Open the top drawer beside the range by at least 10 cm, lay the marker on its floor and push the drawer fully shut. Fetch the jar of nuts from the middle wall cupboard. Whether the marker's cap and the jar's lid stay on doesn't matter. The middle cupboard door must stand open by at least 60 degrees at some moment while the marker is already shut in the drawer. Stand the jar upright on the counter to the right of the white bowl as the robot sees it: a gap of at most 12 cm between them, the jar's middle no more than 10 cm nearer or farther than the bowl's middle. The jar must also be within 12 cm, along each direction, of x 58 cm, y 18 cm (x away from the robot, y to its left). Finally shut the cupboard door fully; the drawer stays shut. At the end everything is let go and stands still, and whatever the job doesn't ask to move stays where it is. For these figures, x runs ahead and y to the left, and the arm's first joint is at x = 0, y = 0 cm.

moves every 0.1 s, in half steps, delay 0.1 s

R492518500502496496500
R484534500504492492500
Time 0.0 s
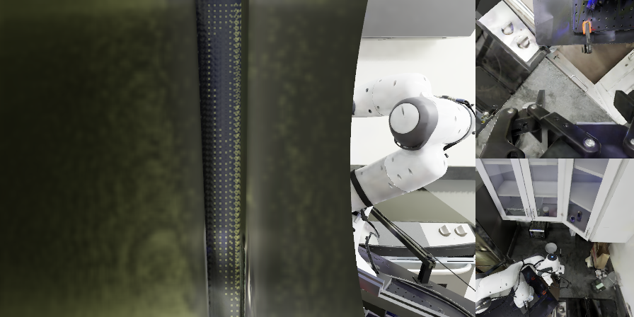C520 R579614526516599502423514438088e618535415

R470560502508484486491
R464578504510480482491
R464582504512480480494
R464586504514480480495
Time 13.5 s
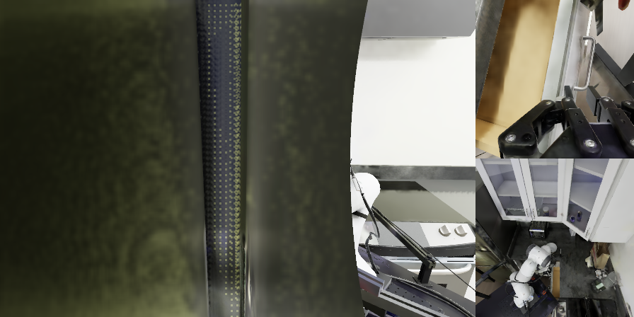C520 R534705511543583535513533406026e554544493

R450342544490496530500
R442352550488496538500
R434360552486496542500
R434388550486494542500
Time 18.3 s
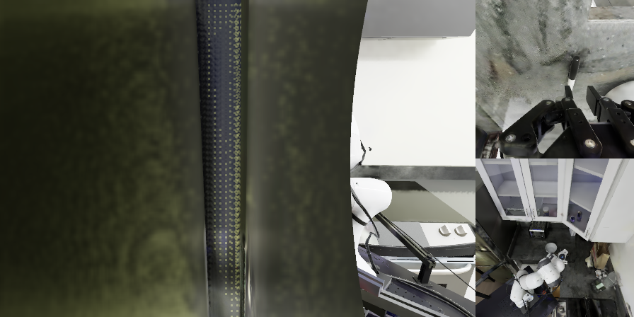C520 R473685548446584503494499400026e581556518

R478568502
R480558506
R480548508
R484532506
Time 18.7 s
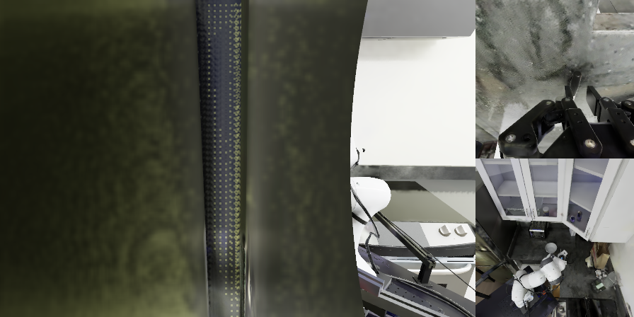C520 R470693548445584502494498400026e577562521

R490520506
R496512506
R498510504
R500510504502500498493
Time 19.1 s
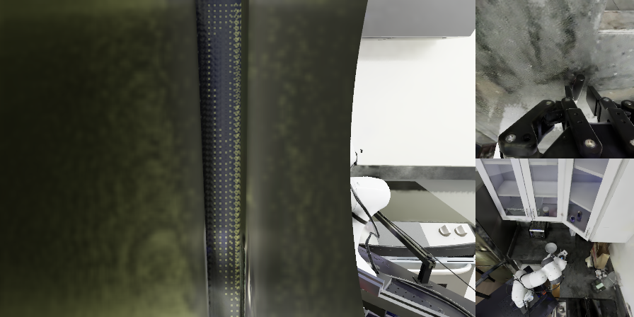C520 R469695548445584502494499400026e575564521

R500508502502500498493
R498506500500500498488
R498504500500502498494
R498502500500502500482
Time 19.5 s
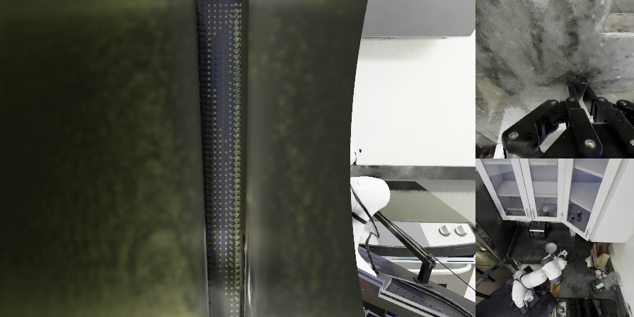C520 R469696549446584503494500400013e573565521

R500502500500502500487
R502500498498500500487
R504500498498500498487
R504500498
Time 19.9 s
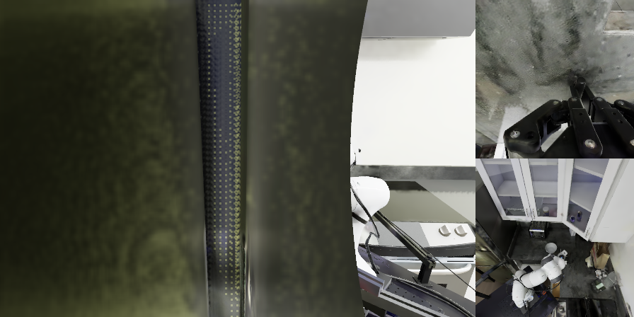C520 R468696549446584503494500400013e574564521

R504500498
R504500498
R504500498
R504500498
R504484498
R506468498
R516434502
R528400508
R542378508
R558370506
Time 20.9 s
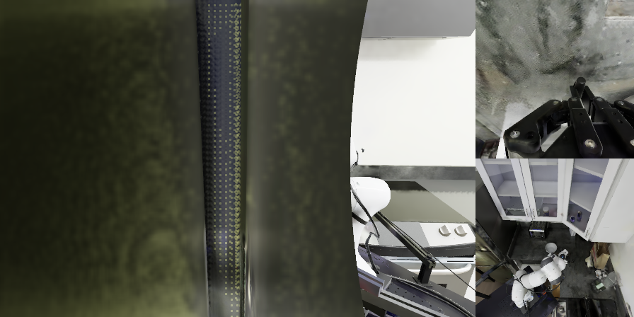C520 R468687551444583502493498400013e579560520

R554404496
R542442488504498494490
R526474482
R512488480
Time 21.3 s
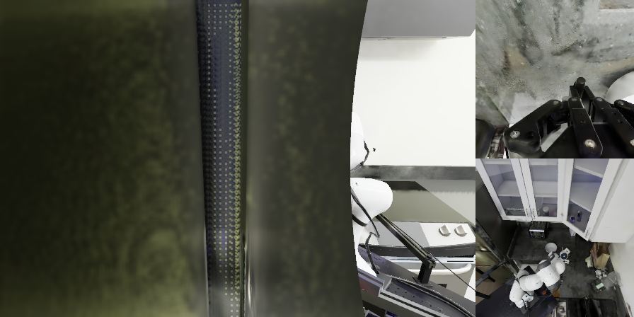C520 R474676553445584503493499400013e587553516

R506490484
R506488490
R506486494
R504486498
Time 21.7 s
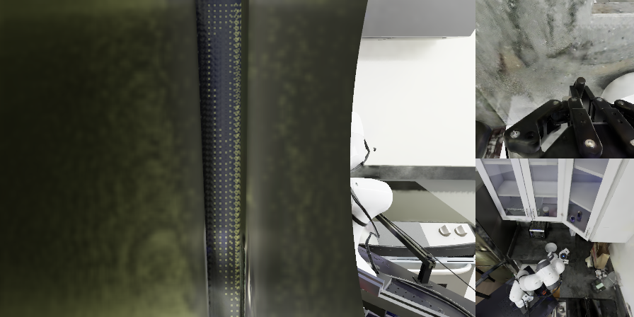C520 R475676551446584502494499400013e587551515

R504490500
R504496500
R502500500
hold
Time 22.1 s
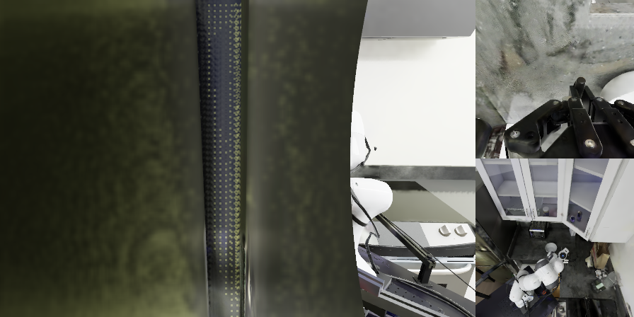C520 R475674551447585503494500400013e587550513

hold
R498502504
R496502502
R496502502
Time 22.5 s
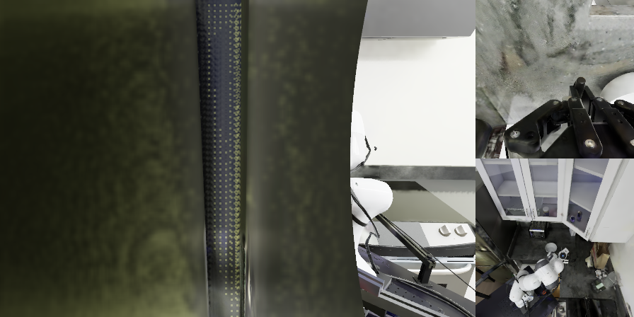C520 R476674551447585503494500400013e587550513

R494502500
R494502500
R494502500
R494502500
R494502500
R494502500
R494500502
R496500502
R496500502
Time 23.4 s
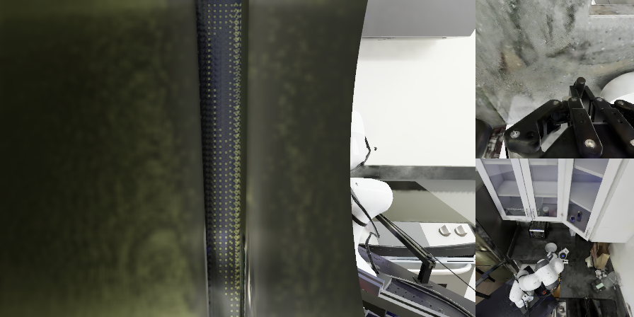C520 R475675551446584503494500400013e587550514

R498498504
R498498504
R498498504
hold
hold
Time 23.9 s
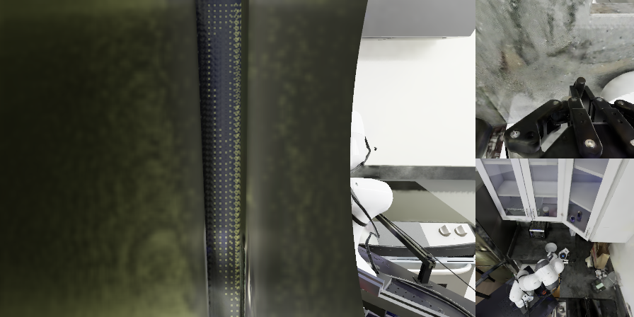C520 R475675551446584503493500400013e587550514

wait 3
R514502490498504496490
R528502482496510492490
R554504466492518484490
R578502452490526476490
R580498458492524474490
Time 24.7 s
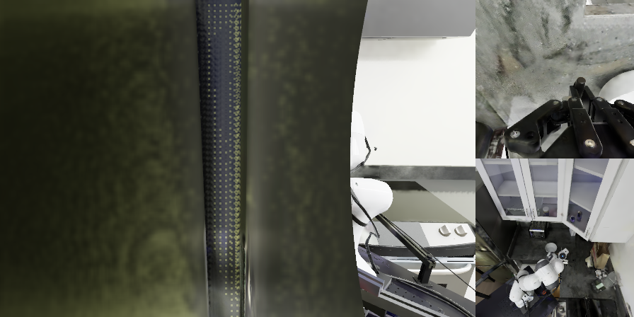C520 R477676548448585502489496401013e586548512

R592494456494528470490
R602492454494530466490
R602494456494530466490
R608492452494532464490
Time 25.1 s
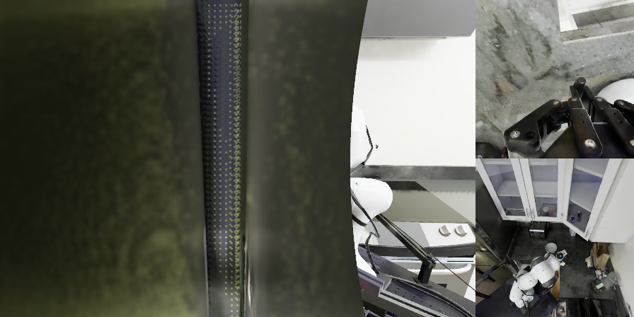C520 R487677541458591503476492403013e584540503

R614490449492534464490
R606490454494532466490
R610490450494532466490
R610490446492534464490
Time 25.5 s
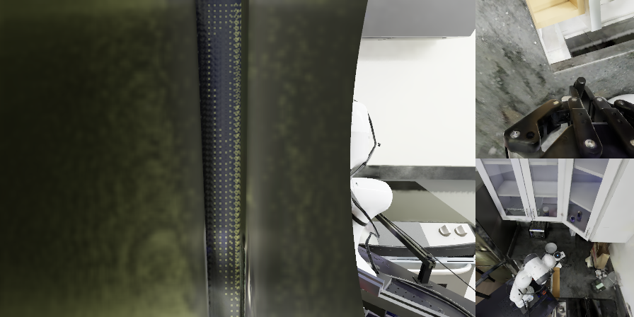C520 R498677534471596502462491408013e582533493

R602490448494530468490
R604488448494532466490
R608488446494534466490
R602488450494532468490
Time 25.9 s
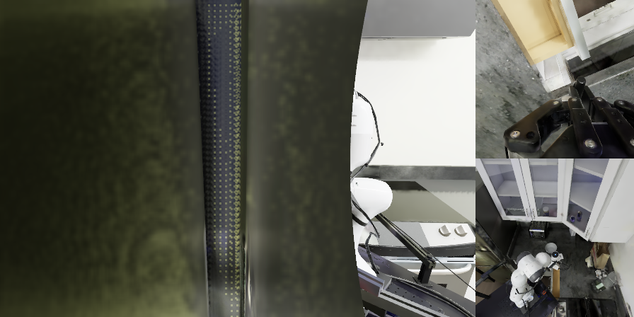C520 R508677528482598500451491413013e581529484

R606492452494532468490
R612498452494534466490
R600500460494532470490
R594520470492534472490
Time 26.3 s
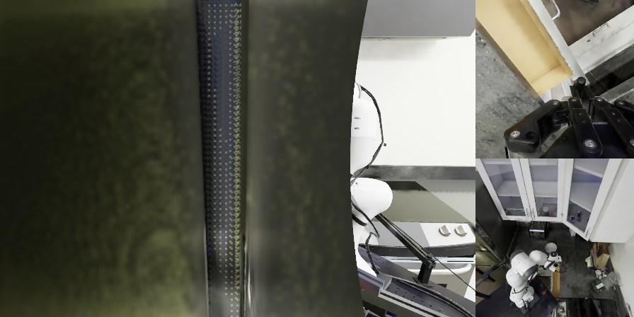C520 R519678521495600496439494421013e579526476

R590540480492536472490
R578542488492530476490
R562562500490528482490
R544578506486526486490
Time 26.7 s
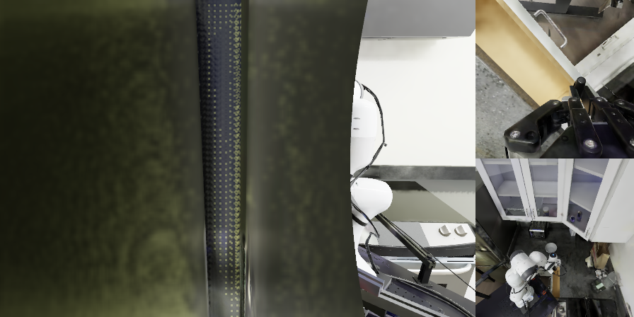C520 R531684520506600494427500431013e581527480

R528572508486522490490
R518580514488526492490
R514586522492530494490
R508568518496526494490
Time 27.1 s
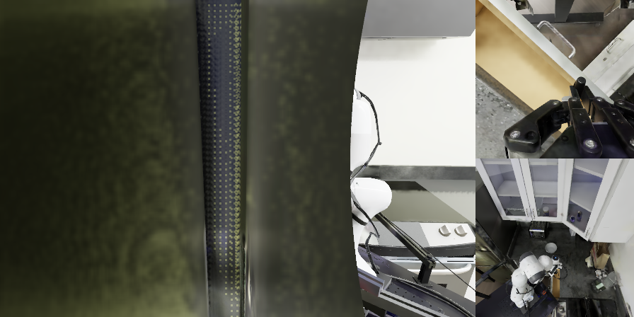C520 R535695523509599489420500440013e581533493

R502562520506532500490
R496554524514538504490
R498548526522544508490
R498546526524546508490
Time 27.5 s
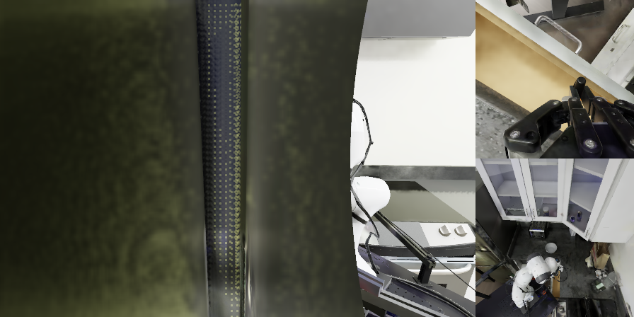C520 R535702526505600493412502453013e577539499

R498544526526548508490
R498544528526548508490
R496544526524546508490
R496534524518536506490
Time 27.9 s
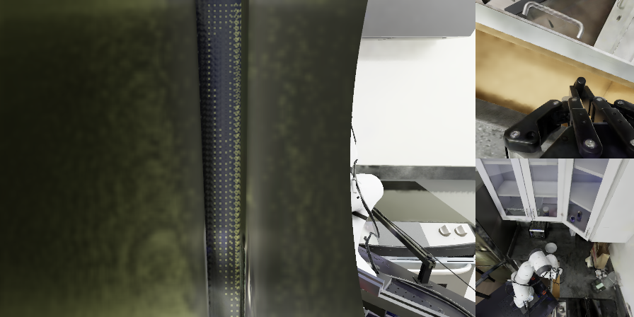C520 R536708530500600505403502474013e562544498

R496536528520536506490
R498546530520536504490
R502558534520538504490e366592451
R506570526514534502490e400594478
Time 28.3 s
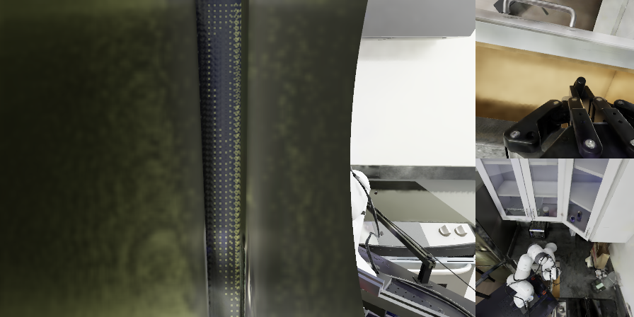C520 R534713533499599514400500491013e542553491

R510576522510526500490
R514570522506518500490
R510562522504514502490
R504556520502510502490e482558526
